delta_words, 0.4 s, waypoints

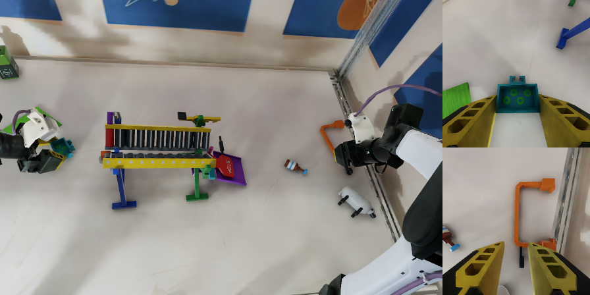R 430 648 421, -8 88 46, 96 -5 27, 34. L -340 680 395, 59 70 40, 56 -1 -83, 56. Camera 699, 10 84 54, 99 -12 0

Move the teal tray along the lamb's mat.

R right 0 open 1 L left 1 down 6 away 1 tipaway 1 close 12
